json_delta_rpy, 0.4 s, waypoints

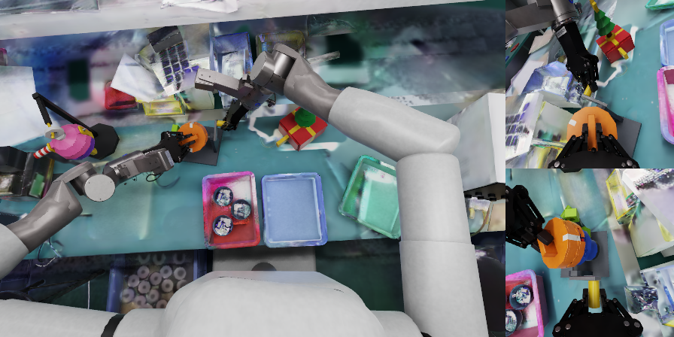R 480 113 116, -7 52 -85, 97 -15 -17, 18. L 420 207 147, 57 -68 -45, -79 -32 -52, 12. Camera 138 3 855, 27 4 -96, 1 -100 -4

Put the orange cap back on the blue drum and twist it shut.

{"right": {"position": {"x": -0.1, "y": -0.1, "z": 0.1}, "grip": 0.00}, "left": {"position": {"x": 0.1, "y": 0.0, "z": 0.1}, "rotation": {"roll": 3.8, "pitch": -0.4, "yaw": -5.4}, "grip": 0.00}}
